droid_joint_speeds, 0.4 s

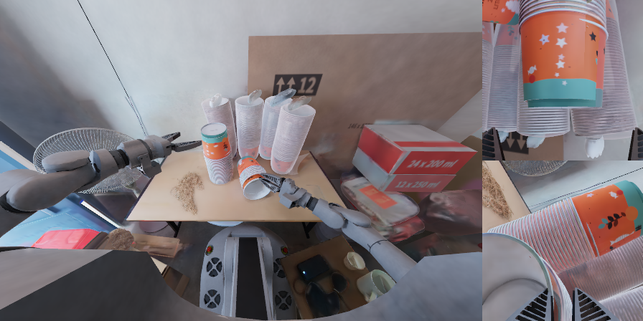R joints -82 -32 -9 -82 -51 47 -6, 358 -75 172, 65 75 -8, 32 -19 93, 18. L joints 115 54 -39 -133 120 -23 14, 383 258 392, 84 -48 -26, 50 87 1, 119. Base. Camera -110 22 708, 74 2 -67, 1 -100 -1

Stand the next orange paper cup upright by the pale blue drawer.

[0.00, 0.00, 0.00, -0.02, 0.00, -0.02, 0.03, 0.88, 0.00, 0.00, 0.00, 0.00, 0.00, 0.00, 0.00, 0.00, 0.000, 0.000, 0.000]
